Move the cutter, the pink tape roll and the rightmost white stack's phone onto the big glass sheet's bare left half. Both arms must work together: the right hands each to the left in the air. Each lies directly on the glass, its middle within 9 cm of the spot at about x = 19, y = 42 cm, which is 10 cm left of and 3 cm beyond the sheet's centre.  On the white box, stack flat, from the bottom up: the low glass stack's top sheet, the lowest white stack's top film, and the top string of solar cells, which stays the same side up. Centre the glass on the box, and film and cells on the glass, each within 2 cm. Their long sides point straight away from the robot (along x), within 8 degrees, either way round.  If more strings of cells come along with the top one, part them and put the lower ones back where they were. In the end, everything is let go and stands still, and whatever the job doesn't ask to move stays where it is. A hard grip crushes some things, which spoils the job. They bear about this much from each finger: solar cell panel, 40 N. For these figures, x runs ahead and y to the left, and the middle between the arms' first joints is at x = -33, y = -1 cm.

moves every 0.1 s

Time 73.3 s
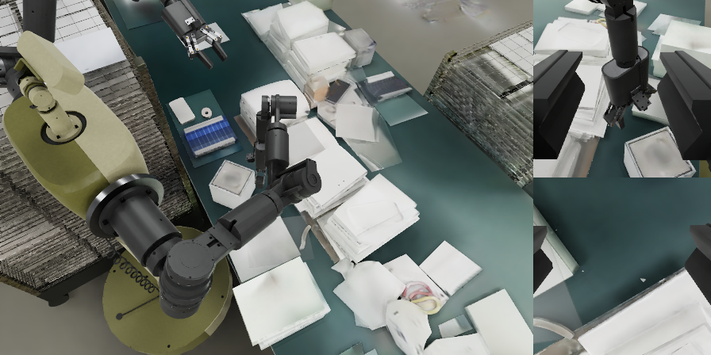C558 R499775412497599483508517598066e512692357 L468676461561542433427500432040e380603470

R479569404471475498500e476539496
R481551420476479499500e479532496
R491519465490492500500e490514498
R498503494
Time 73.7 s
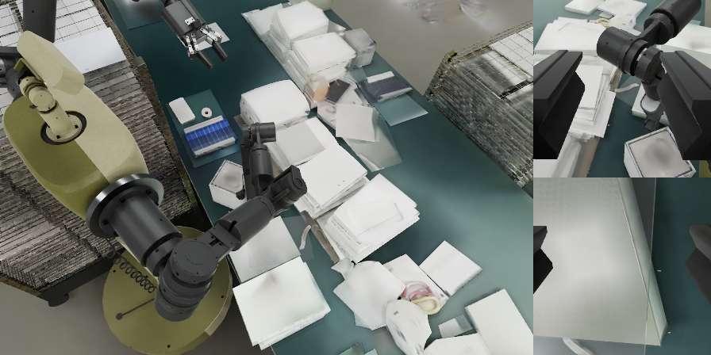C558 R493792387505591459487542590066e506703355 L468676461561542433427500432040e380603470

hold
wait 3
R502513494e499506496
R503537482e500518487
R502542478e499521485
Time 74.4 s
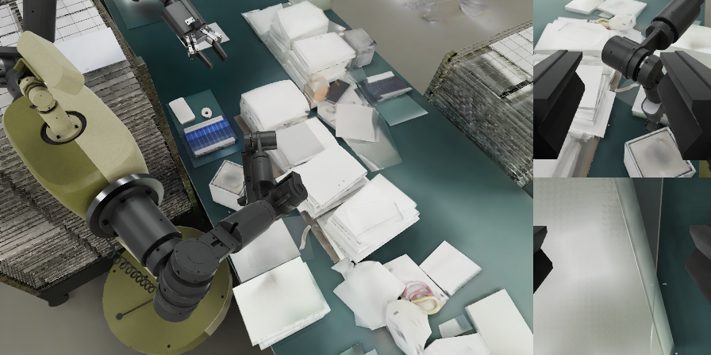C558 R494801382505591459488542590066e506706353 L468676461561542433427500432040e380603470

R501522488e498511493
R500505497
hold
hold
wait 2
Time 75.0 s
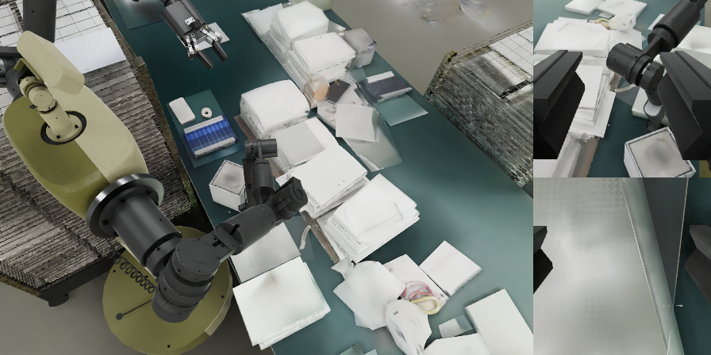C558 R494805380505591458488542590066e506708351 L468676461561542433427500432040e380603470

R500500500500500500460
R500500500500500500460
R500500500500500500460
R501500500499500499460
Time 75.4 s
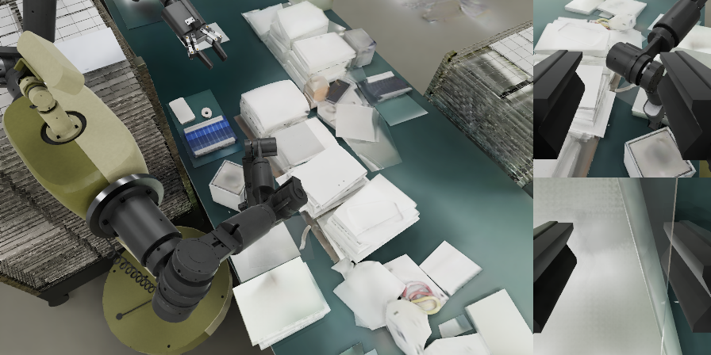C558 R494804381505591458488542590044e506708351 L468676461561542433427500432040e380603470

R500501500500500500460
R500500500500500500460
hold
hold
